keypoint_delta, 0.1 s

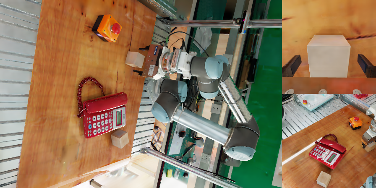R 755 594 -147, 0 100 0, 41 0 91, 95. Camera 643, 76 58 -31, 61 -79 0

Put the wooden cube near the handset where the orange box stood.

R500500500517500536484500464
